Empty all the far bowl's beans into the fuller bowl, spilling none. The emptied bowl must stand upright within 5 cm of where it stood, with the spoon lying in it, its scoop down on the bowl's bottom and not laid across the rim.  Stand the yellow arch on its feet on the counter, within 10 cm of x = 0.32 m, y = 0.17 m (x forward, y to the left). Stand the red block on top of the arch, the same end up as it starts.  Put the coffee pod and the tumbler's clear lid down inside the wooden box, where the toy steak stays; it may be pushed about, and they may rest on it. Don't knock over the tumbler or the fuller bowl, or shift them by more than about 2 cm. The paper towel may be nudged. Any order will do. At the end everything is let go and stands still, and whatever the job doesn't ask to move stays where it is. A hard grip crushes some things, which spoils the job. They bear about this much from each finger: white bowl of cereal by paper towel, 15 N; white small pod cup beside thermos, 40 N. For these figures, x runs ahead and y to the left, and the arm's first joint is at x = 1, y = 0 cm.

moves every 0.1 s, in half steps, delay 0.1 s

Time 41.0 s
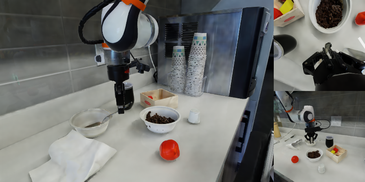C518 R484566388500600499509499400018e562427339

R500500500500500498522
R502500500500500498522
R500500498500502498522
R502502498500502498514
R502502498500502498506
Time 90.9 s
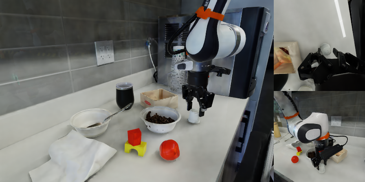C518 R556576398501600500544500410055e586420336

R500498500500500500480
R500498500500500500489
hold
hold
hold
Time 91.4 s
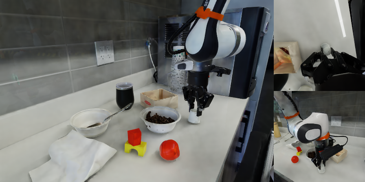C518 R556576398500600500544500410033e587420335

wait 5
R500464500
R498430500
R477404525
R456390553502504504500
R443404572504504504500
R439430575504502500500
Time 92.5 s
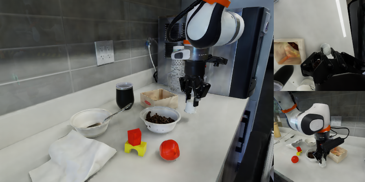C518 R552565403499600501545502411033e595419330

R437454571502502498500
R448476550
R446488552498502496500
R443492560498500496500
R436492569500500496500
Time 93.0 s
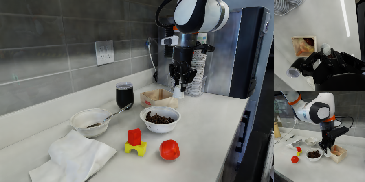C518 R543555414496600506545507411033e594419331

R447496558
R443502560498498496500
R438506563498496498500
R431506573
R443508560
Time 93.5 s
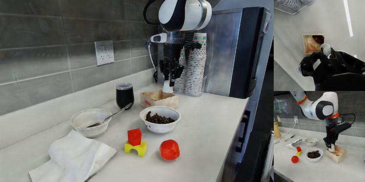C518 R533552425495600509545510411033e584421336

R438514561498496496500
R434520563
R432522563498496498500
R442548550
R454572535
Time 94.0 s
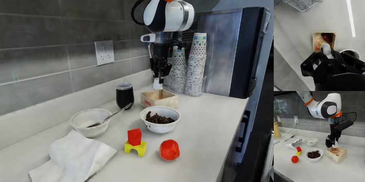C518 R523552436495599511546512412033e573424341

R469568521
R476572517
R478568516
R478558514
R479554512
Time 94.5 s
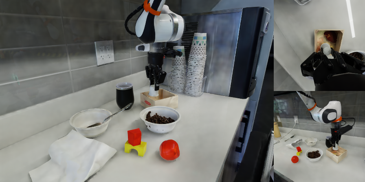C518 R520562439497600509547510412033e564429346

R479550512
R479546512
R481538510
R481534510
R481532508
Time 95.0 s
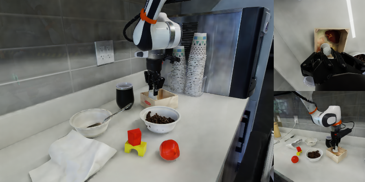C518 R518568439497600509547510412033e560432349

R481532508
R481534508
R481536508
R483532506
R483528506
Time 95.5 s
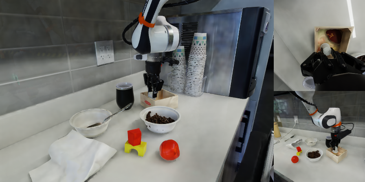C518 R517571440497600509547510412033e558434351

R485522506
R485518504
R487518505
R487518505
R489516505
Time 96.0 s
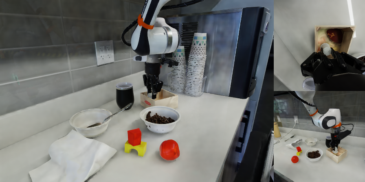C518 R516572440497600509547510412033e557434352

R494512503
R496506504
hold
hold
R500496498
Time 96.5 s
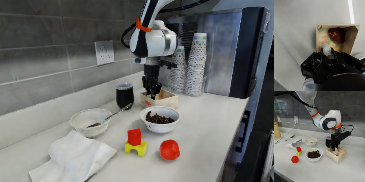C518 R515575441496600509547510412033e556436353

R500496496
R502498496
R502498496
R502498496
R502498496
R502498496
R502498496
R502498496500500502510
R502498496500500502510
R502498496500500500508
R500498496
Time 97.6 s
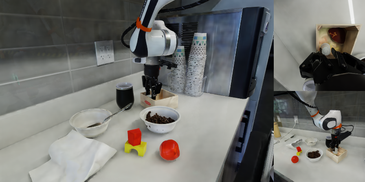C518 R515575441496600509547510412043e556436353

R500498496
R500496496
R500498496
R500498498
hold
hold
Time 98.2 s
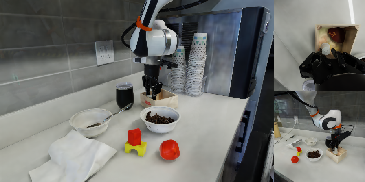C518 R515574440495600508547510412043e556435353

R500466500
R500432500
R487392492500506500481
R474366481496514500481
R444368461494526501484
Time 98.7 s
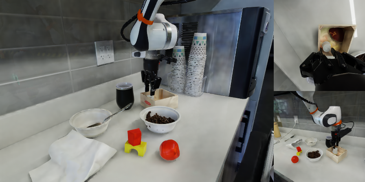C518 R514566441494599510547512412036e559433350

R421380451492536503493
R411422449490540501500
R419460456490538499500
R435490470493534495500
R450502482495528493500
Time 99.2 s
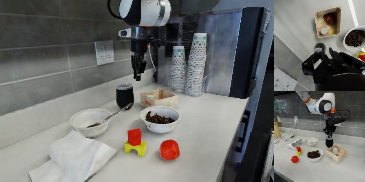C518 R498547431490599507529510405024e565427342

R464506494495522493500
R468508500497520492500
R470508502497518494500
R472508501497516494500
R474508501497514494500
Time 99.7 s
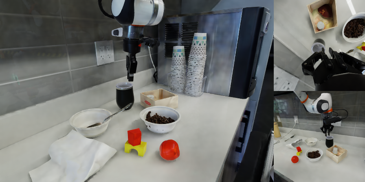C518 R491546427490599506518508402024e563427341

R476508501497512494500
R476506501497512494500
R476506501497512494500
R476508501497512494500
R481508504497510494500
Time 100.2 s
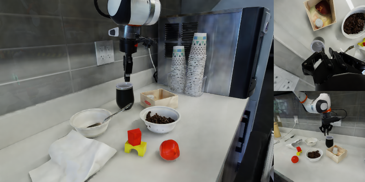C518 R488546426490599506513507401024e562427340

R485510506497508492500
R491510509497506492500
R491508509497506494500
R493508509497504494500
R493508509497504494500
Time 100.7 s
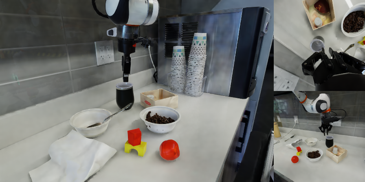C518 R487546425491599506512507401024e561428340

R493508509499504494500
R495506509
R499504506
R502500504
R504498502
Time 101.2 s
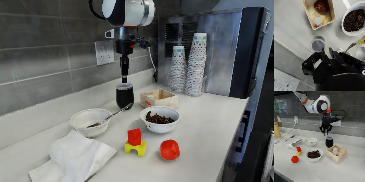C518 R485547426493600505510505401024e558429342

R504496500
R504496498
R504498496
R504498496
R502498496
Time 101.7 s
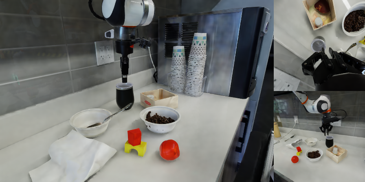C518 R485547427494600505510506401024e558430342

R502498496
R502498496
R502498496
R502512496
R502524498
R502530498
R498534502
R493534505
R489534507
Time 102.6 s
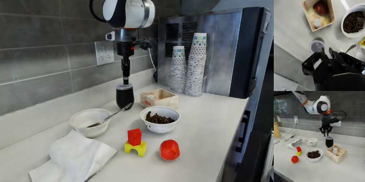C518 R487550426495600504510504401024e558430342

R487534509
R487534509
R485534506501500506500
R485530506501500506500
R485524506501500508500
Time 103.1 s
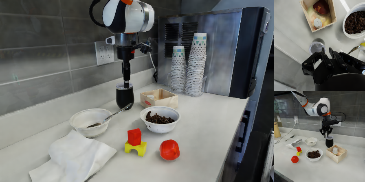C518 R487553426497600505510505401024e556431342

R485518506501500508500
R485514506499500508500
R485512504499500508500
R485512504499500508500
R489512507499498506500
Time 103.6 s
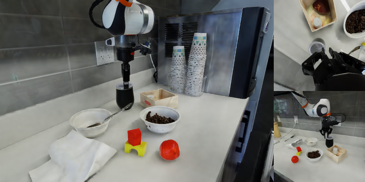C518 R486555426496600505509505401024e555432343

R495510505
R497506506
hold
hold
R498496500
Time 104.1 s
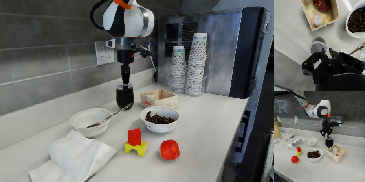C518 R486556427493600505510505401024e554432344

R498496500
R498496500
hold
hold
hold
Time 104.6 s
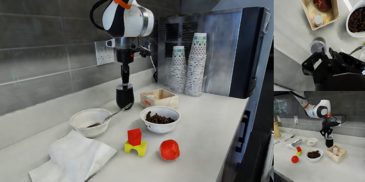C518 R485556427493600505510505401024e554432344

hold
hold
R502500498500502500476
R502500498500502500476
R502500498500502500479
R502500498500502500488
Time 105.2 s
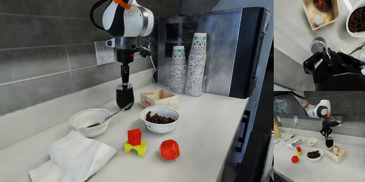C518 R485556427493600505510505401010e554432344

R502500498500502500492
R502500498500502500492
R502500498500502500492
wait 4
R502466498
R504434498
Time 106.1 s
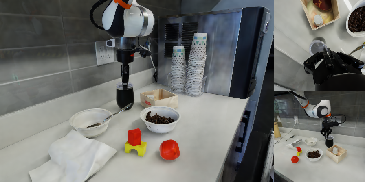C518 R485556427493600505509505401008e555432344

R526424501498514498492
R548424502496528496492
R570446504496540496492
R582470502495546493492
R589490498495548493492
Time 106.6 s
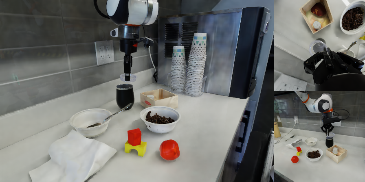C518 R490546429492600504493503400008e561429342

R591498497495550491492
R589510496495550491492
R587518496495550493492
R587530496495550493492
R587538500497552494492
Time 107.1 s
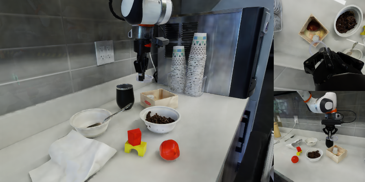C518 R506548430496600501460499408008e566426341

R584544504499552494492
R582548508501552494492
R567556510500544496492
R555562512502538496492
R531566512502524498492
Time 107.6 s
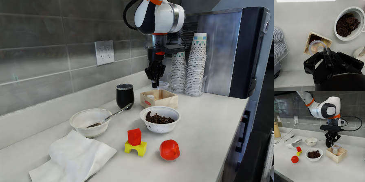C518 R521557429499600498432498426008e567426342

R513566514502512498492
R500562514502506498492
R494558513
R494542513
R494536515
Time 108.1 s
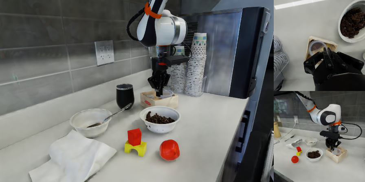C518 R524568429500600498425499433008e562429345

R494530515502494500492
R496532516502494500492
R496532514502494500492
R497538512502494498492
R499544510502494498492
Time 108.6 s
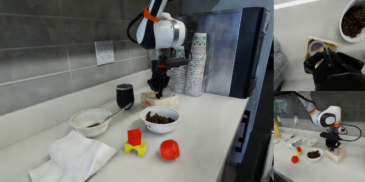C518 R524570429499600499425498434008e561430346

R499548510502492496492
R499552510502492496492
R501554510502492496492
R501552510500494496492
R501552510502494496492
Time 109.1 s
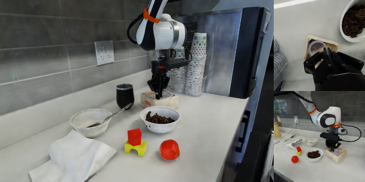C518 R524570430498600499425498434009e561430347

R501552510502494496492
R501552510502492496492
R501550508503492494492
R501550508503492494492
R501550508503492494492
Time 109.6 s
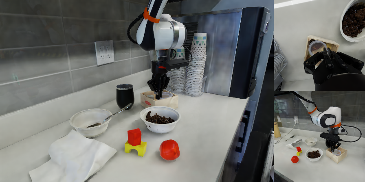C518 R523570430497600499425497434009e561430347

R501550508503492494492
R501550508503492494492
R501550508503492494492
R501550508503492494492
R501550508503492494492
R501550508503492494492
R500500500500500500492
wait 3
R498500504
R493498509
R493506509
R491514511
R493522511
R493528511
R493532511
R492532515
R492528517
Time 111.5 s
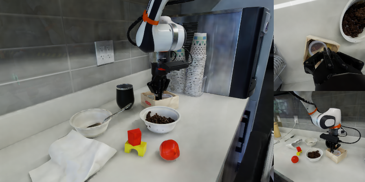C518 R523573429497600498423497436009e559431348

R494526519
R494522519
R494516519502494500492
R492510519502494500492
R492506517502494502492
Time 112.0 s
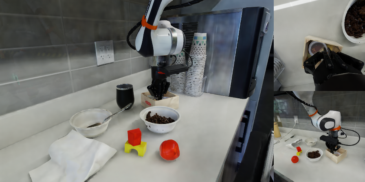C518 R523576429498600498423497437009e557433349

R492504517502494502492
R492504517502494502492
R494504515502494500492
R495506509
R497504506
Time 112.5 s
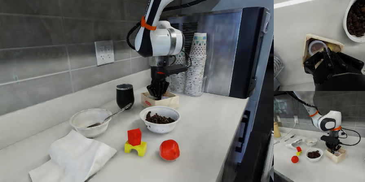C518 R523577431497600498424497435009e557434350

hold
hold
hold
hold
hold
R500498498500500500514
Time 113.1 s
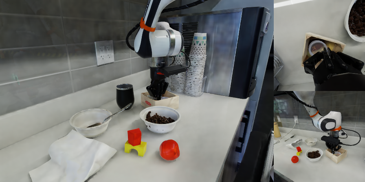C518 R522577431498600499425498434009e556434351

R500498498500500500514
R500498498500500500514
R500498498500500500505
hold
hold
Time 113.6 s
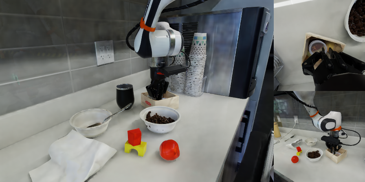C518 R522577431498600499425498434022e557434350

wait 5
R500464498
R500430498
R502388496
R505356491
R508356487
R508366483
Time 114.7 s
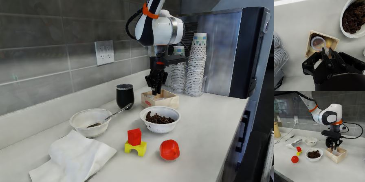C518 R521563433497600500426498433022e563429346

R512414483496504498500
R512456485496504496500
R514488487497504494500
R513506489497504490500
R513508489497504490500
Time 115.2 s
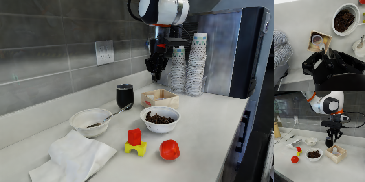C518 R521549432493600499426495433022e573424341

R513508491499504490500
R511506495499504494500
R508504499
R506502501
hold
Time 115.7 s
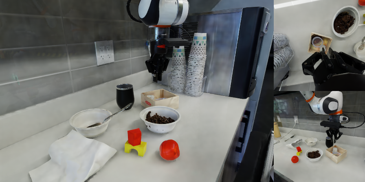C518 R522549431497600499425497434022e572424341

hold
hold
hold
hold
hold
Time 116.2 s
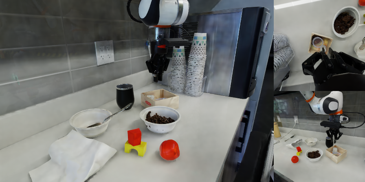C518 R523550431497600498425497434022e572424341

hold
hold
hold
hold
hold
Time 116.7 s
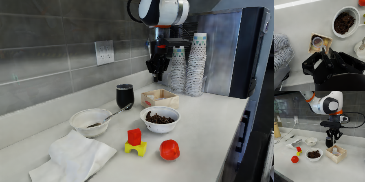C518 R523550431497600498425497434022e572424341

hold
hold
hold
hold
hold
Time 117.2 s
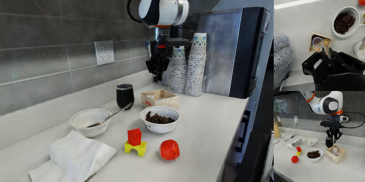C518 R523550431497600499425497434022e572424341

done
